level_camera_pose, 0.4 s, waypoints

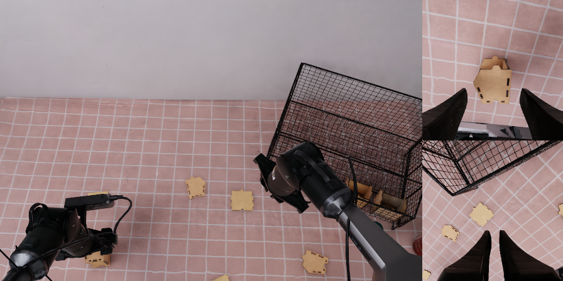R 142 785 294, -7 99 13, 64 15 -75, 12. L -263 854 179, 0 100 0, 99 0 12, 67. Camera 939, 0 88 47, 100 -1 0
R535696324493599513564515425012 L434713295500600500599500512067

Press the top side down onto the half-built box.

R535696324493599513564515425011 L434714295500600500599500512067
